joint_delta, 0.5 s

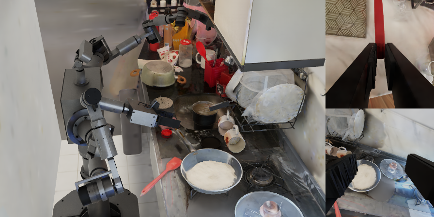R joints 157 15 -56 -105 103 120 25, 285 -515 428, 93 1 -37, 12 -95 28, 72. L joints -21 47 -17 -65 -46 84 119, 719 431 373, 84 31 -45, -34 94 1, 11. Camera 110 -1553 1196, 11 82 -56, 99 -14 0

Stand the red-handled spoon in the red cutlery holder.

L523501504508490487499489
